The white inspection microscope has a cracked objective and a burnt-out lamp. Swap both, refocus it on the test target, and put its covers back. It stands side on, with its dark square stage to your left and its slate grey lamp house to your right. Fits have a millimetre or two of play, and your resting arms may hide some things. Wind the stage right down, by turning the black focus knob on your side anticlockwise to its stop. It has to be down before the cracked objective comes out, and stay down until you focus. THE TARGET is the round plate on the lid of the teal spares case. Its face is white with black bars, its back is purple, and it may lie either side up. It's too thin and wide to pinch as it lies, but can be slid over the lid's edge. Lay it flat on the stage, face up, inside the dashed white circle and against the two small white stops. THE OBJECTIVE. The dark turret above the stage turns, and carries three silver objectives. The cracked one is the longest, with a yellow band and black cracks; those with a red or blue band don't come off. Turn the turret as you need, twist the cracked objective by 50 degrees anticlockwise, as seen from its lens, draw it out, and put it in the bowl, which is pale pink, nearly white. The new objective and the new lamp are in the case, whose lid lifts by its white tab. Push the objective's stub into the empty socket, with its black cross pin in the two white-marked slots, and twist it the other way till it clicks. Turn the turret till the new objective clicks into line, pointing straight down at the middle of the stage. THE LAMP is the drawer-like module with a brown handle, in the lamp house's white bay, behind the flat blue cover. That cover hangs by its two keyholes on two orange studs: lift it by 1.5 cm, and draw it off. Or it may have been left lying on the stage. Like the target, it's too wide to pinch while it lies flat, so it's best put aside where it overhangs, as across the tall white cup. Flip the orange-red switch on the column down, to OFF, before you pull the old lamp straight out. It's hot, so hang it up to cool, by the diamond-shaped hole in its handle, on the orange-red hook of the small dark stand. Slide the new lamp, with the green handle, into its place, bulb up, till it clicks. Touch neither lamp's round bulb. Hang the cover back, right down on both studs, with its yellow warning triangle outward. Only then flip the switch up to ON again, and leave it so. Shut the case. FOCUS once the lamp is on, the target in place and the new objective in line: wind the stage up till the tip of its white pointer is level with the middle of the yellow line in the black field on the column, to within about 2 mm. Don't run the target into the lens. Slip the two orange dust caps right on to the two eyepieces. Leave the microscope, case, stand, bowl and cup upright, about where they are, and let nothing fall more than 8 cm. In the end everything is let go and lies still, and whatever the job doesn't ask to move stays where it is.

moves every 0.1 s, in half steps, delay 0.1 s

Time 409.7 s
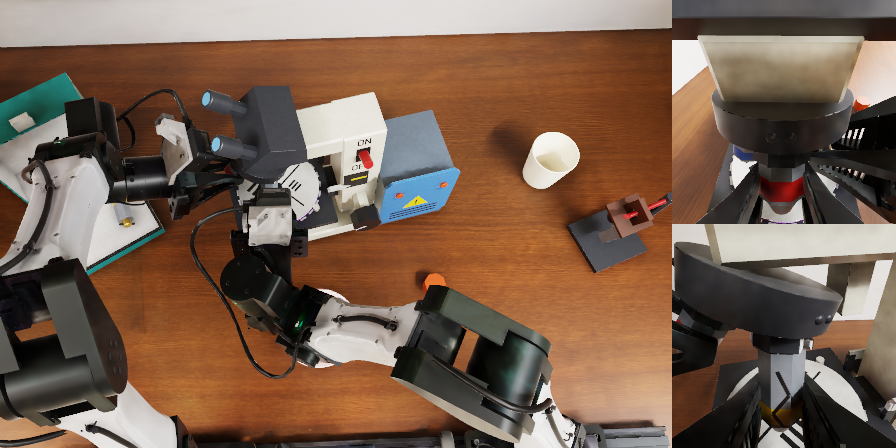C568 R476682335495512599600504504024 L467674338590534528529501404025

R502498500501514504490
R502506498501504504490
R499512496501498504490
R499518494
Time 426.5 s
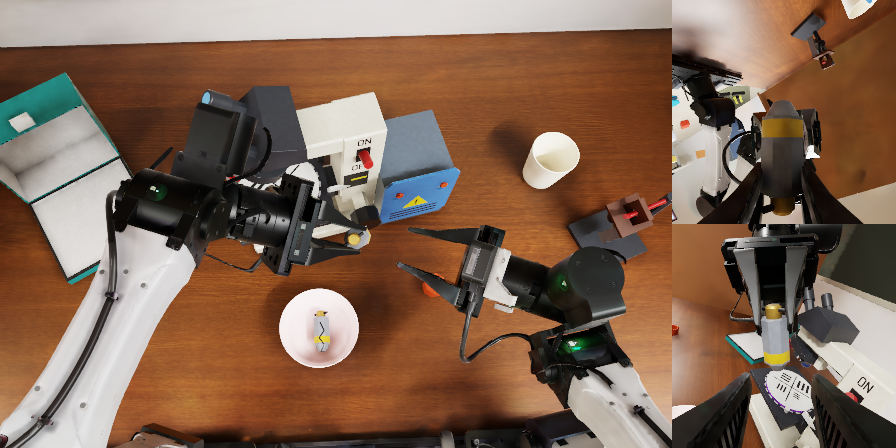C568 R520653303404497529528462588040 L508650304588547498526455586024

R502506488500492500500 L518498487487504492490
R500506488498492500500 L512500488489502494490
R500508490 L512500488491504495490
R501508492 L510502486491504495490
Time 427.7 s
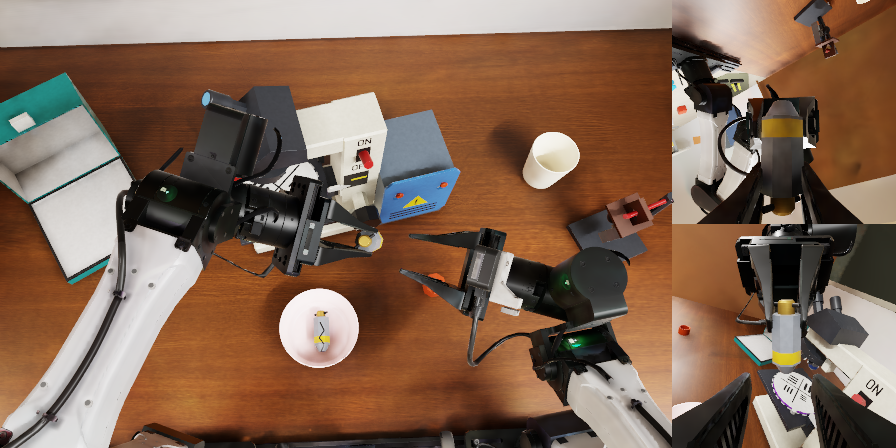C568 R520654301403497524523463590040 L510649302590543494525459588024

hold
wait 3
R488498504
R477498508502502500500
R467498511
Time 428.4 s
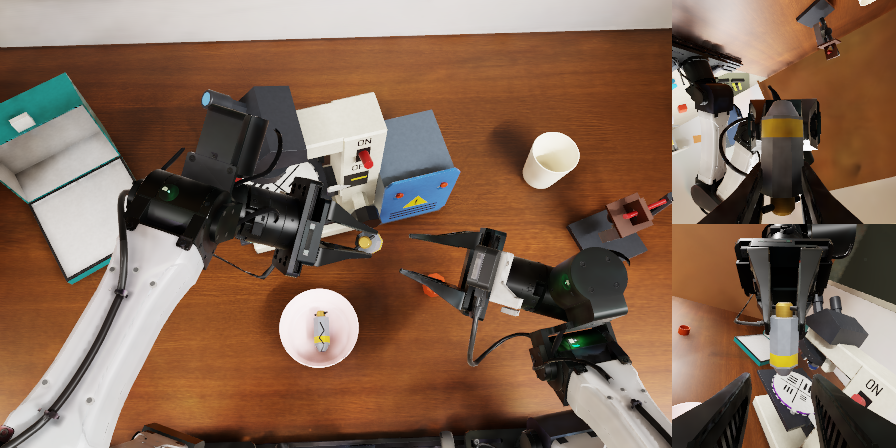C568 R520654301403497524523463590040 L510650302590543493525460588024

R462494518
R465490522506504501500
R470482525510506500500
R474478525510506500500
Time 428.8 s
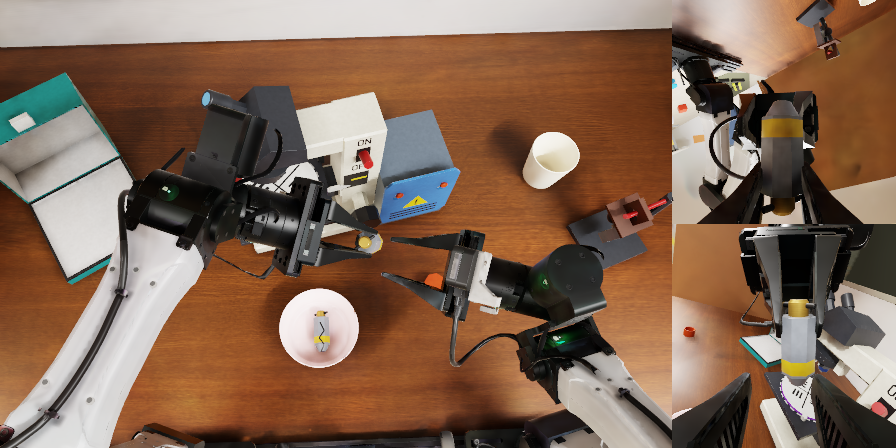C568 R515656301402498522521465591040 L510650302590543493525460588024

R481474521510506500500
R483476519511504502500
R481476519511504502500
R477478518508504501500
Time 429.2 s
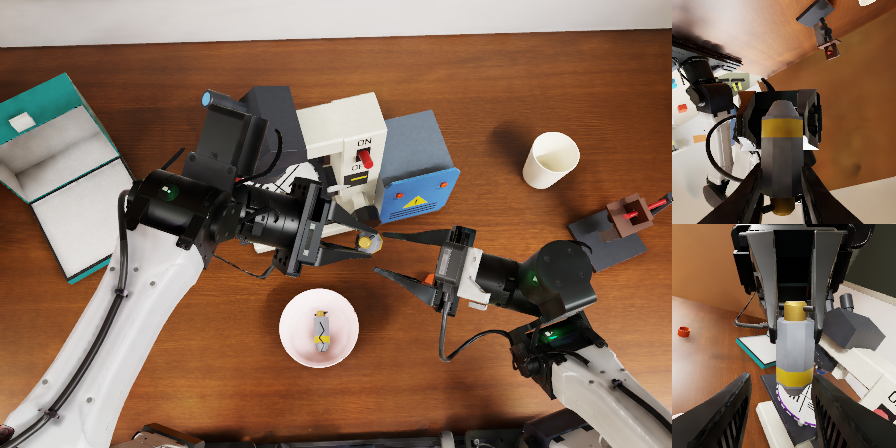C568 R512656302403498523522464591040 L510650302590543493525460588024

R475476518508504501500
R480474515508502501500
R486478516508504501500
R490480514508502501500
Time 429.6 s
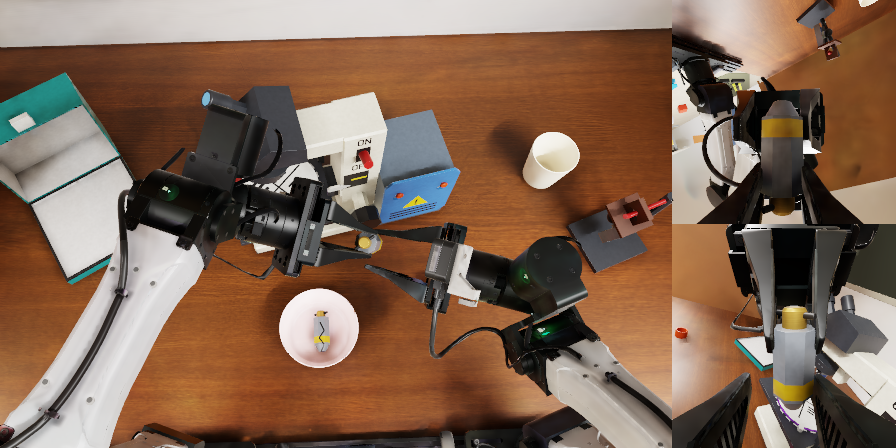C568 R510656303403498523522464590040 L510650302590543493525461588024

R490480512508502501500
R490480512508502501500
R492478511508502501500
R493484509506502501500
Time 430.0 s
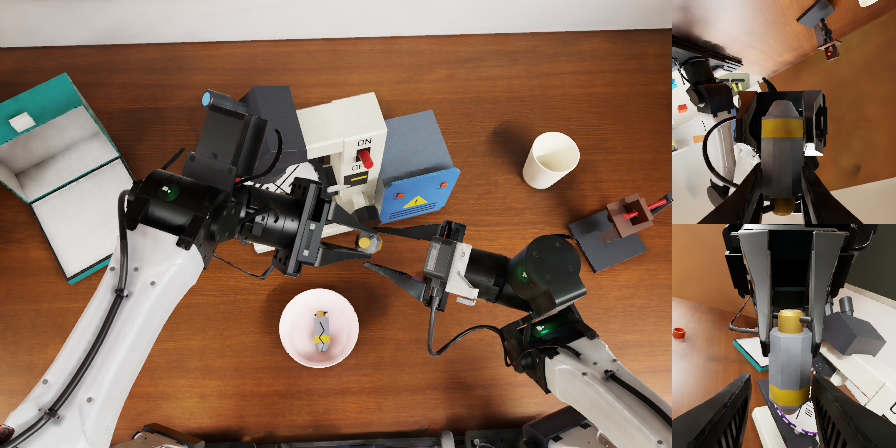C568 R510655304403498523523462590040 L510650302590543493525461588024

R497492505
hold
hold
R498498500500500500473
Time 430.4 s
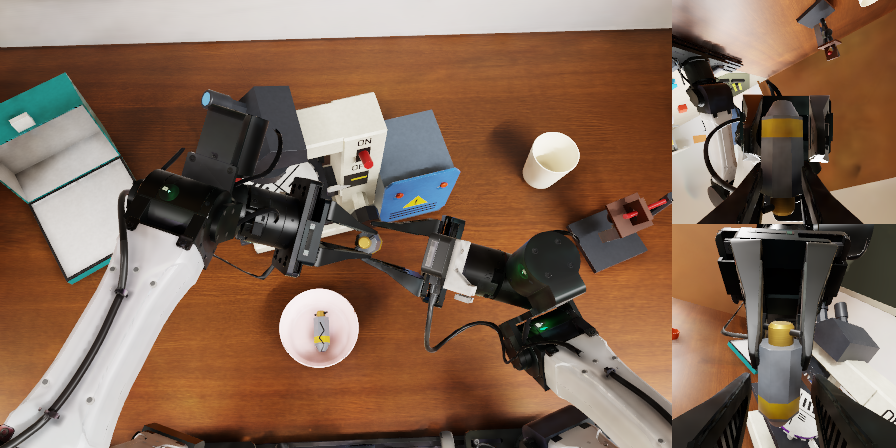C568 R509653305403497524523460589040 L510650302590543493525461588024

R500500500500500500473
R500500500498500500487
R500500502500500500490
R500500502500500500490
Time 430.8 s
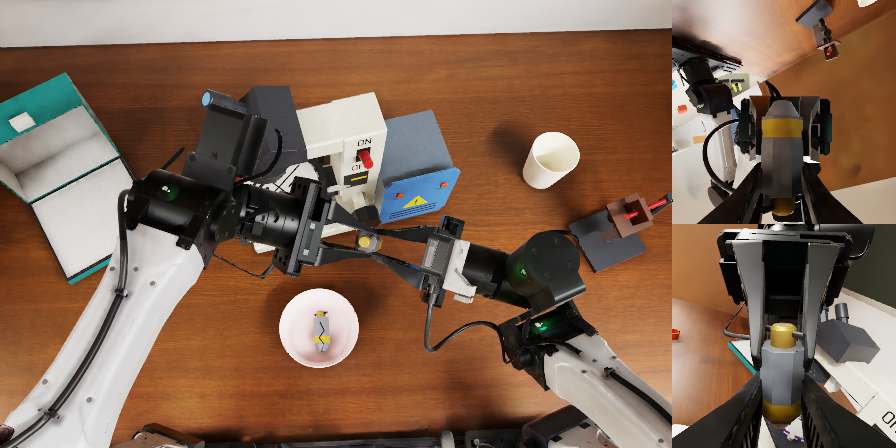C568 R509653305403497524523460589024 L510650303590543494525460588024

R500500502500500500490
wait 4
L500500498500500500520
L500500498500500500520
L500500498500500500512
R502496498
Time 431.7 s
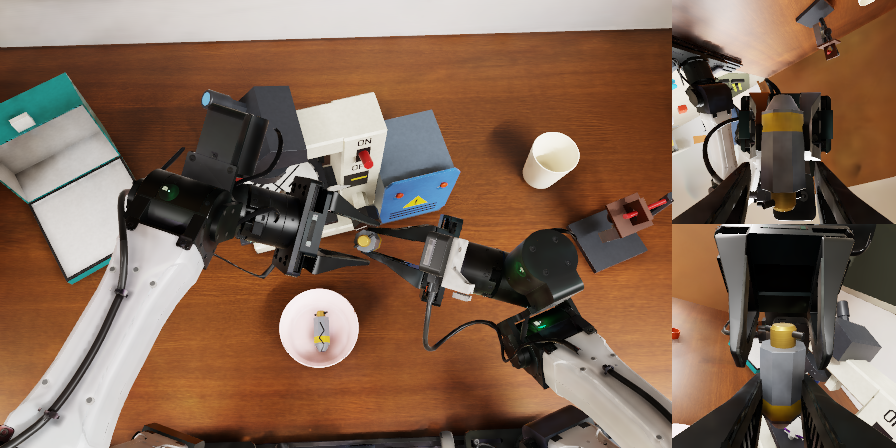C568 R509654305403497524523461589024 L510650302590543494525460588042

R502496498
R501496496
R499496496 L478492502
R501496496 L460484503
R502496498 L444476507510502498500
L439480510516504497500
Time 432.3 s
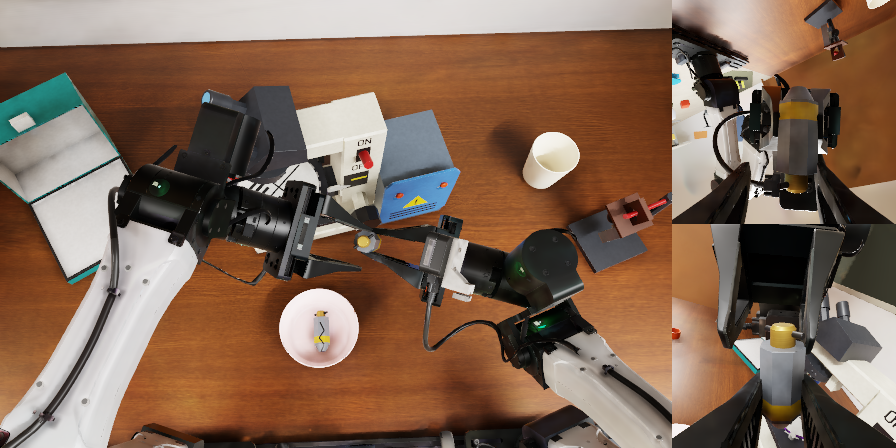C568 R509654305403497524523461589024 L507648300589544491526465590042

L444506495533510501500
L452528481549518502500
L455544473556520505500
L454554467556520509500
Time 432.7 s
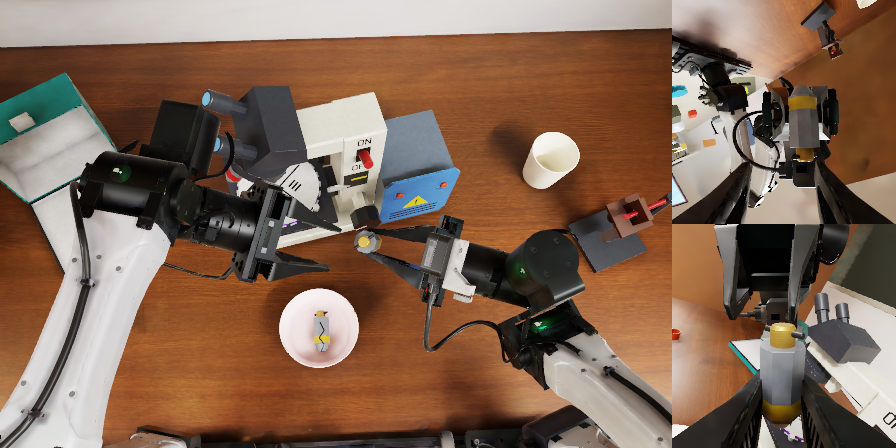C568 R509653305403497524523460589024 L499648299589545493530455584042

L453556475558518511500
L454556481558518511500
L454556489557516511500
L455554495558516511500
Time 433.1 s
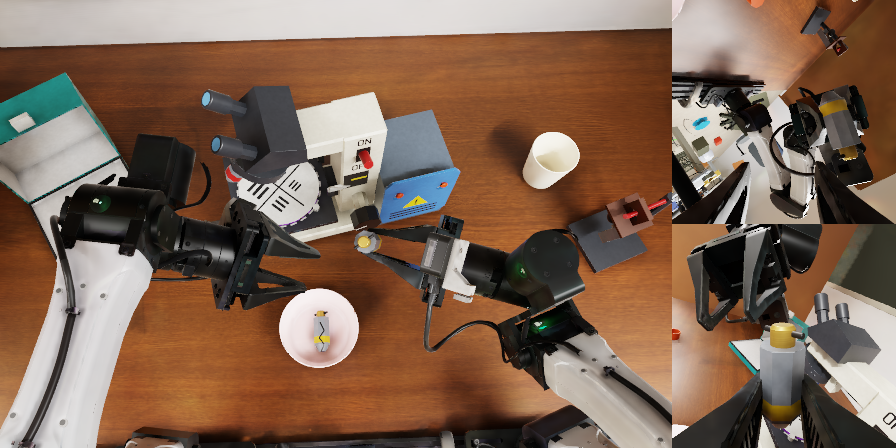C568 R509653305403497524523460589024 L492654295588548498537435566042

L456550503558516511500
L456546505558516511500
L457544511558514511500
L458542513559514513500
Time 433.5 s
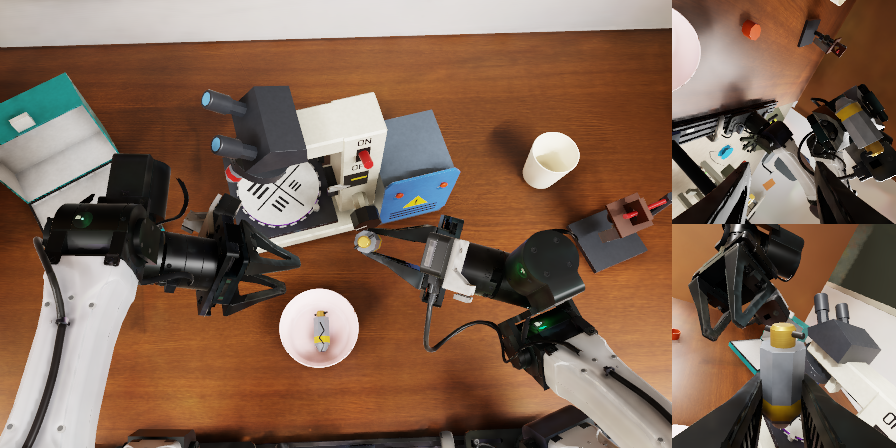C568 R509653305403497524523460589024 L487660296587549505542421544042

R481514505492512503490 L458538513557514513500
R461526512485526505490 L458534515557514513500
R449540525477540506490 L459532519557514513500
R452560540468554505490 L459532521557514513500
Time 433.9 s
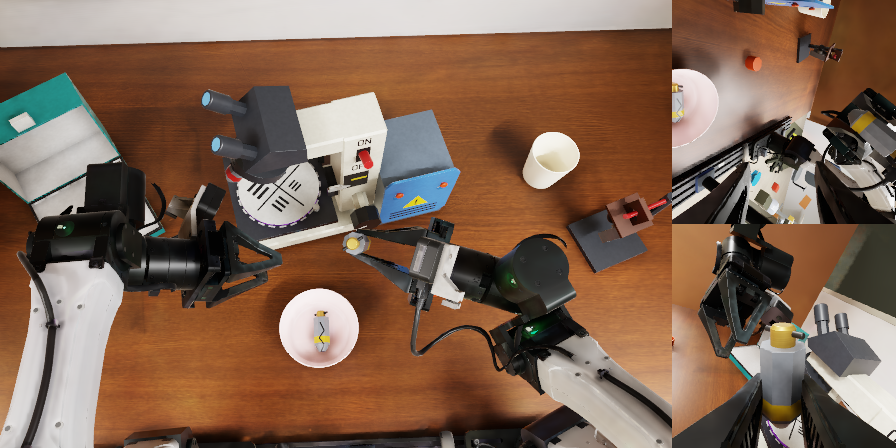C568 R504652303404494526526460588024 L481663300586549515547413518042

R460564551468562505490 L459530523555516513500
R467562556469566507490 L459530523553516514500
R471562559469568507490 L460528527551516514500
R475558559469570507490 L462526529551516514500
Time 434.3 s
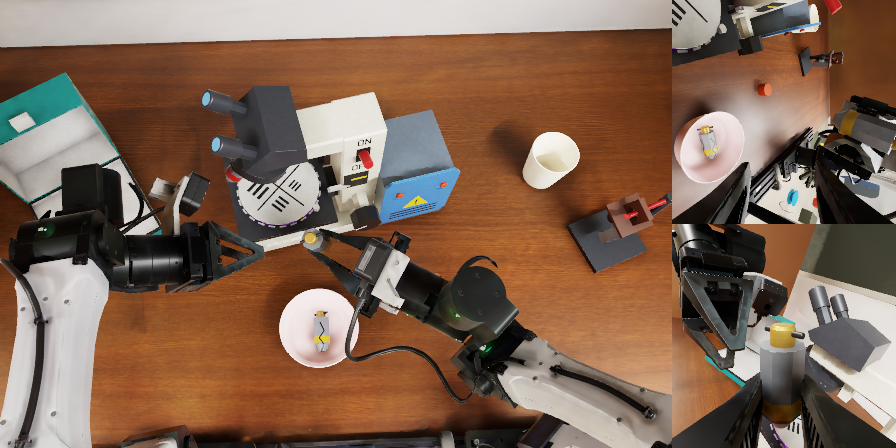C568 R493657306412494547546471584024 L475665304584549523552415490042

R477548558471570511490 L462522530551518512500
R477532556476568514490 L463520532553518512500
R480540554476568514490 L463512536555520513500
R483548547476566514490 L464504540557520513500
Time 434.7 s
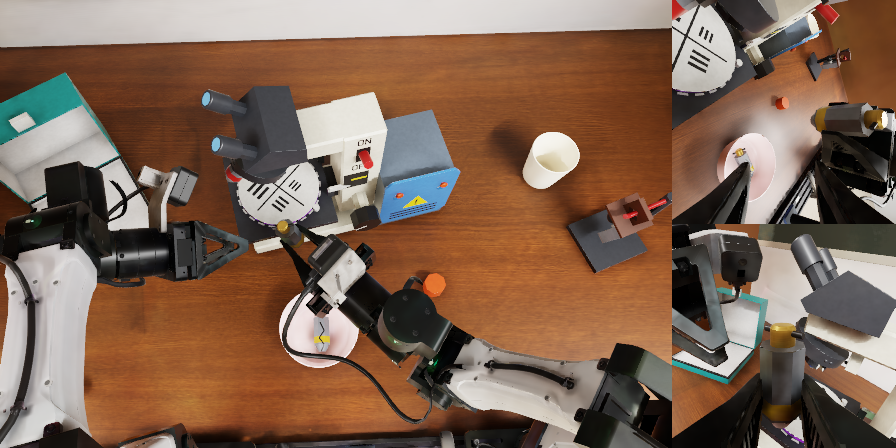C568 R484665311428499570569483571024 L469668309583548528555423467042

R485554543476564514490 L465500544559520513500
R488558540476564514490 L465498544559520513500
R492560538478564514490 L467498544557522513500
R495566533480562513490 L467498546557522513500
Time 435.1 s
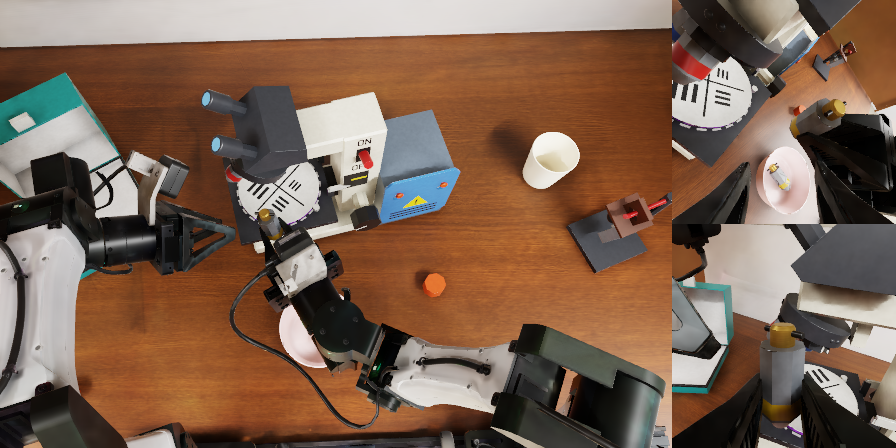C568 R478672317450505587586493550024 L465669315584545531554438443042

R499566533484562513490 L469500548557524513500
R503566532486562514490 L473500547557524511500
R509562533490562516490 L475502547555526511500
R513554532495560517490 L479502542552524510500
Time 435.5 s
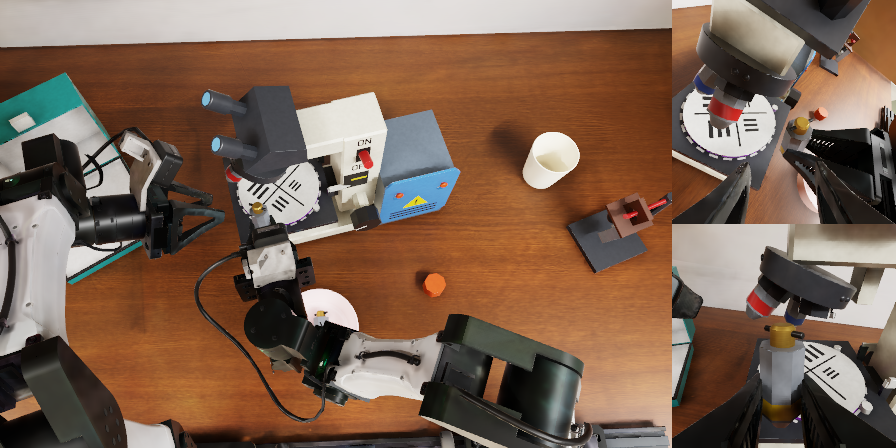C568 R474682322476512596597499524024 L461669323585542532549459423042

R518538521498546514490 L483502531539518506500
R518522509500530512490 L486502529537516504500
R516514501501518508490 L487504531535516504500
R512514498501512504490 L487506531533516505500
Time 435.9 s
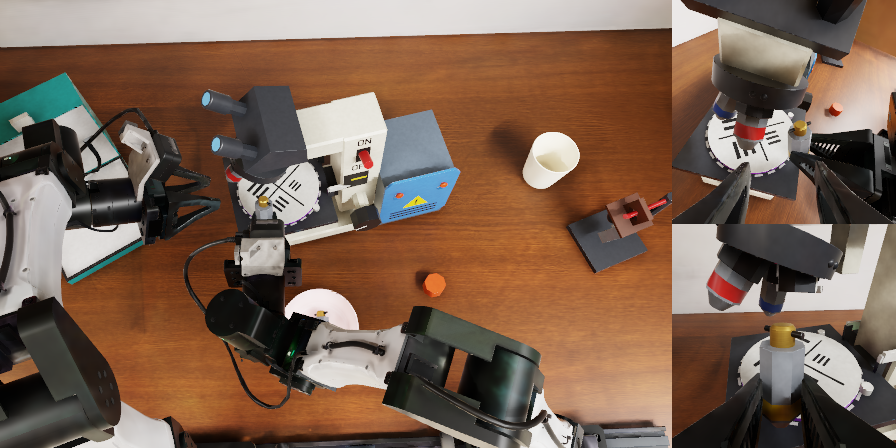C568 R475685326495513599600505505024 L460669328587539530541477412042

R508518497500508500490 L491504520525512502500
R506518497500506498490 L495504517522510500500
R504516497 L495504517520510501500
R501512496 L497506519518510501500
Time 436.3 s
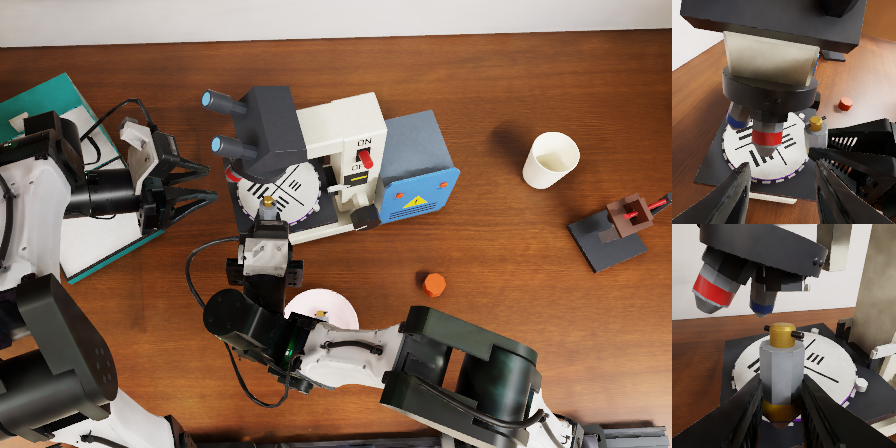C568 R476686326498512599600507501024 L459670331588537529535489407042

R500506498 L497508519518510501500
L497506519518510501500
L499506516516508499500
L500506510512506498500
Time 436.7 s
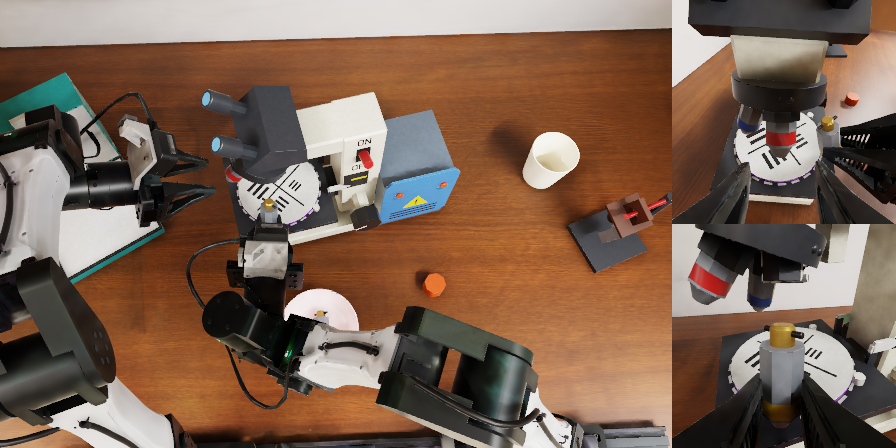C568 R476687326499512599600507500024 L458670334589536528531497405042

L501504506506504497500
L501502504
L501502504
L500504502
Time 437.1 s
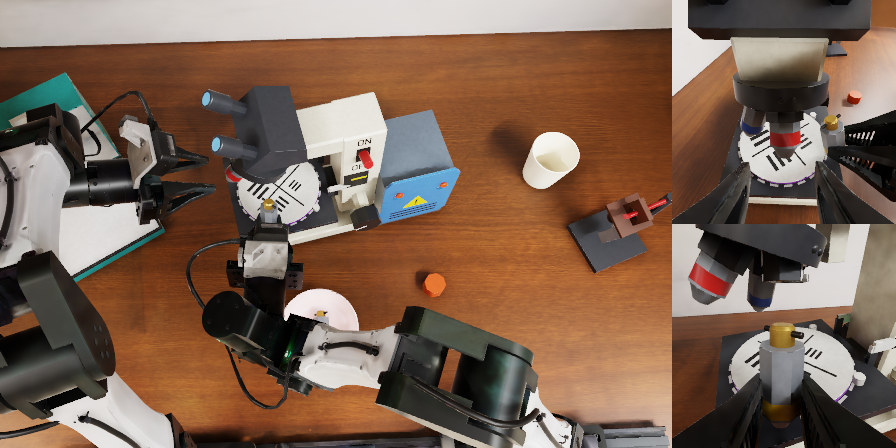C568 R476687326499512599600507500024 L458671334589535528530500404042

L500504502
L500504502
hold
hold
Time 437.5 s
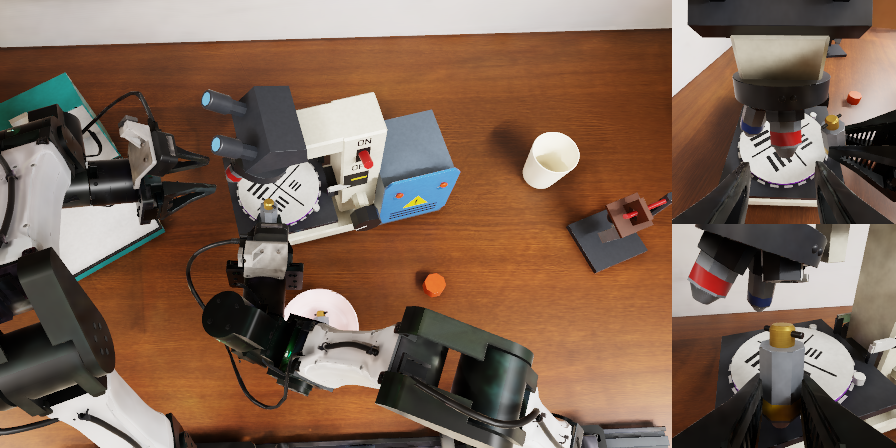C568 R476687326499512599600507500024 L458671335590534527529500404042

hold
hold
L513504504502496502500
L525510506504492501500
L525508494496492499500
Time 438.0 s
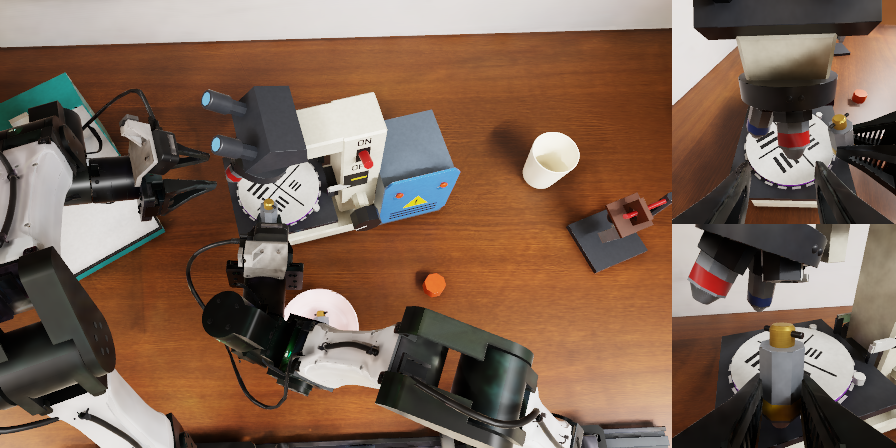C568 R476687326499512599600507500024 L458672337589534529529506405042

L528498483487490496500
L523496490492488499500
L526500488492488499500
L520500485488490498500
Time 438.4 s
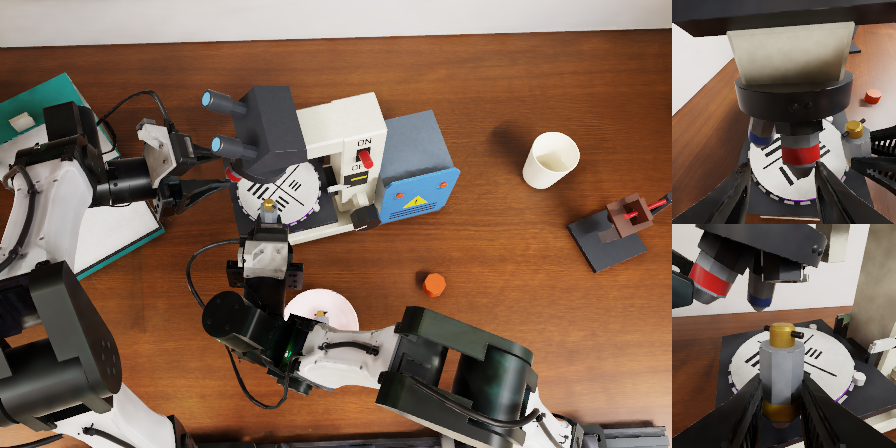C568 R476687326499512599600507500024 L462674338588534534533509406042

L522502486488492498500
L526504488492494499500
L531508489494494499500
L535510492492494499500
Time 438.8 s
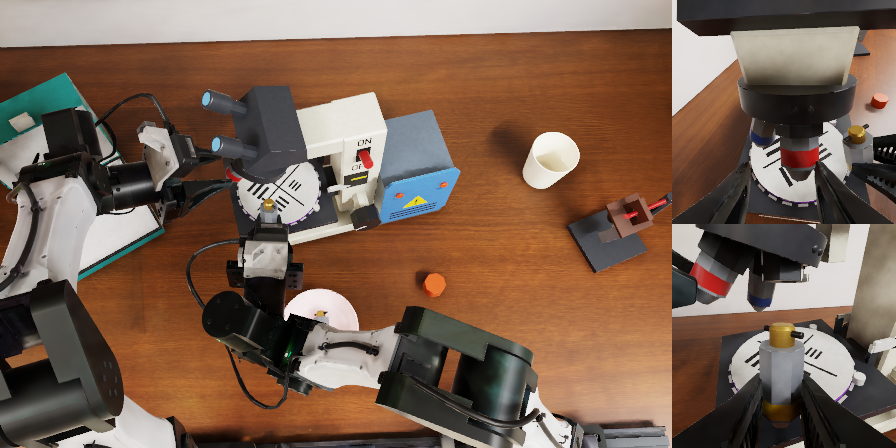C568 R476687326499512599600507500024 L462673338586533538538508408042

L537510492492496499500
L537512490490500500500
L537512488490502502500
L537510488492504503500
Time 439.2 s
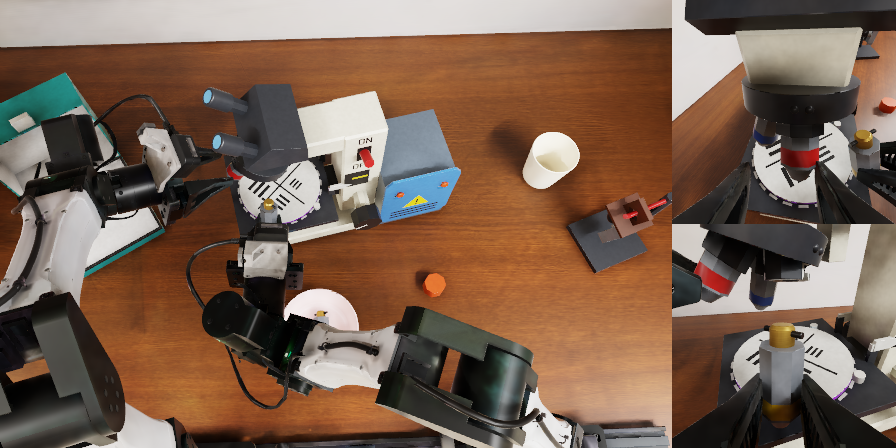C568 R476687326499512599600507500024 L462673339585532542542507409042

L537510488494506503500
L535510488494506503500
L535510488494506503500
L535510488494506503500
L537510488494506503500
L537510488494506503500
L535510488494506503500
L535510488494506503500
L535510488494506503500
L537510488494506503500
L535510488494506503472
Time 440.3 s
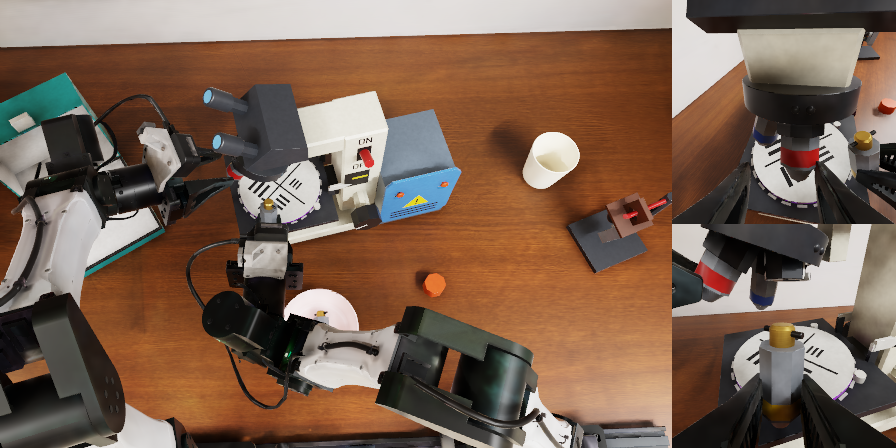C568 R476687326499513599600507500024 L462673339585533542542506410042

L535510488494506503472
L533510491497506505486
L529510491497504505500
L529510491497504505500
